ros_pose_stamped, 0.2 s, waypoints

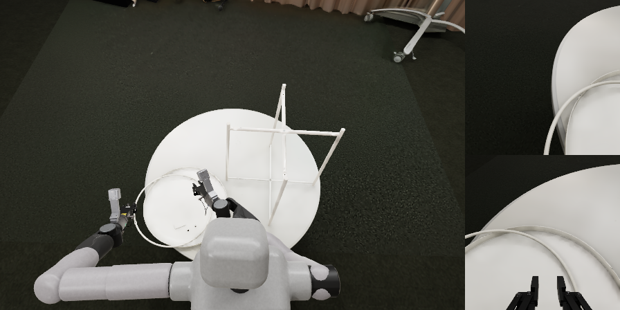R 470 197 149, 68 51 -52, 51 -85 -16, 21. L 382 518 100, 73 5 -68, 8 -100 1, 22. Camera -93 19 1376, 51 0 -86, 0 -100 0
right_pose: {position: {x: 0.4702, y: 0.1972, z: 0.1491}, orientation: {x: -0.850, y: -0.195, z: -0.447, w: 0.199}}
right_gripper: {position: 0.0205}
left_pose: {position: {x: 0.3816, y: 0.5185, z: 0.1001}, orientation: {x: -0.915, y: -0.040, z: -0.401, w: 0.011}}
left_gripper: {position: 0.0223}

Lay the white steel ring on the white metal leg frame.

right_pose: {position: {x: 0.4696, y: 0.1687, z: 0.0973}, orientation: {x: -0.844, y: -0.177, z: -0.481, w: 0.157}}
right_gripper: {position: 0.0200}
left_pose: {position: {x: 0.3816, y: 0.5185, z: 0.1001}, orientation: {x: -0.915, y: -0.040, z: -0.400, w: 0.011}}
left_gripper: {position: 0.0239}
